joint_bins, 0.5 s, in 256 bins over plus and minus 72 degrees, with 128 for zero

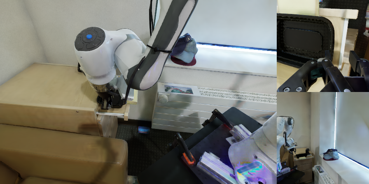R joints 19 28 12 -129 -64 152 30, 477 256 52, 31 -22 -93, -76 53 -38, 40. Camera 66 411 477, 62 -45 -64, -55 -83 7

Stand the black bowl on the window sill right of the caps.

128 128 128 128 129 128 127 115
